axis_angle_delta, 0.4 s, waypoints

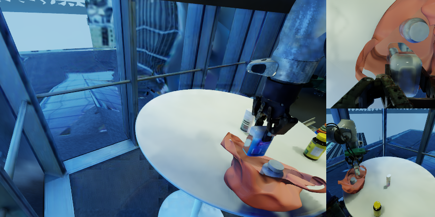R 442 121 183, -2 -1 -100, -89 45 1, 41. Camera 286 571 459, 73 -47 -50, -52 -86 6

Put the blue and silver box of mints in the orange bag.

position: 0.3 0.1 -6.4; rotation: 0.47 -0.88 -0.07 0.8; gripper: 0.2
